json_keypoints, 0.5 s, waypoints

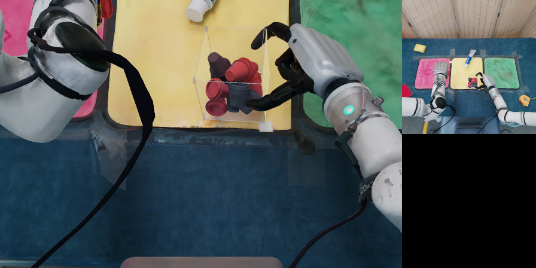R 431 -73 103, 10 84 -53, 99 -12 1, 82, tips -13 81 140, -19 148 150, -26 80 94, -40 82 78, -56 82 70. L 464 128 210, 2 -21 -98, 100 1 1, 24, tips 11 97 120, 31 118 144, 28 79 83, 42 83 73, 66 79 80. Camera -7 1 851, 43 0 -90, 0 -100 0
{"right": {"points": [418.2, -173.4, 167.3, 380.0, -66.6, 103.0, 481.5, -78.8, 103.6], "thumb": [-12.6, 81.1, 139.7], "index": [-18.9, 148.2, 150.3], "middle": [-26.1, 80.4, 93.7], "ring": [-39.7, 82.2, 78.3], "little": [-55.9, 82.5, 69.9]}, "left": {"points": [461.7, 153.3, 326.9, 485.5, 128.7, 209.9, 441.9, 128.2, 209.2], "thumb": [11.2, 96.9, 120.4], "index": [30.8, 117.8, 143.7], "middle": [27.7, 78.7, 83.3], "ring": [42.1, 82.9, 72.6], "little": [66.0, 78.5, 79.8]}}

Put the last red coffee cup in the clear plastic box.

{"right": {"points": [418.3, -173.4, 167.4, 387.8, -67.6, 103.1, 473.7, -77.8, 103.6], "thumb": [-12.6, 80.7, 140.0], "index": [-18.9, 147.7, 150.4]}, "left": {"points": [441.2, 14.9, 300.3, 449.4, -7.8, 182.3, 429.5, -5.6, 182.2], "index": [30.8, 117.7, 143.7], "ring": [42.1, 82.9, 72.7]}}
